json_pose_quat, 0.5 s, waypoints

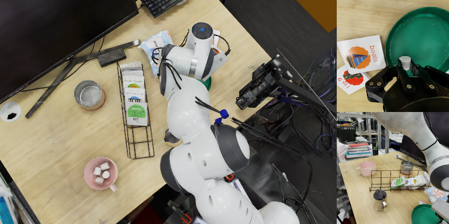R 556 -348 25, 0 0 -100, 4 100 0, 25. Camera 327 44 1170, 14 -15 -98, -71 -71 1
{"arm": {"position": [0.556, -0.348, 0.025], "rotation": [0.001, -0.021, -1.000, 0.001], "gripper": 0.025}}

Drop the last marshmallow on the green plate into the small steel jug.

{"arm": {"position": [0.546, -0.328, 0.119], "rotation": [0.002, -0.021, -1.000, 0.002]}}
